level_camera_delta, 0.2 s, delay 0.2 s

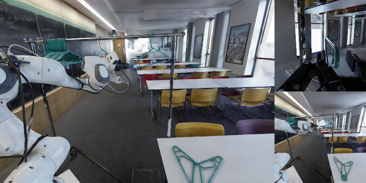R -32 117 934, 75 15 64, -65 -1 76, 43. Camera 772, -1 31 95, 100 3 0

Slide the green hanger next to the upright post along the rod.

R524501522498500502460
